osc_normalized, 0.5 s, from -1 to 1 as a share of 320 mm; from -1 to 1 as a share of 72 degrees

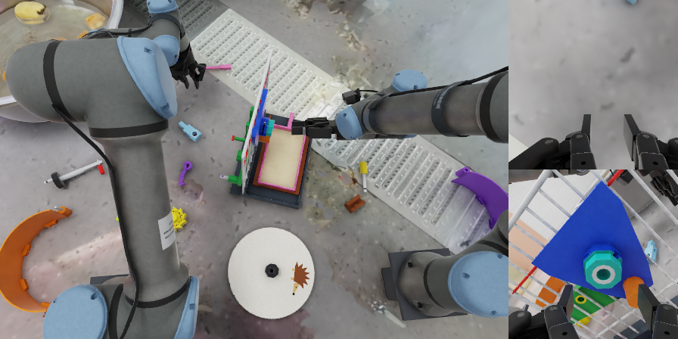R 432 -84 215, 12 98 -16, 66 -20 -73, 60. L 703 221 61, -13 -10 -99, 17 98 -12, 31. Camera 43 84 973, 34 -6 -94, -8 -100 3

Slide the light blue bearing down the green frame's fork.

[0.000, 0.000, 0.000, 0.000, 0.000, 0.000, -0.36, -0.188, 0.096, -0.005, 0.019, 0.081, 0.400, 0.31]
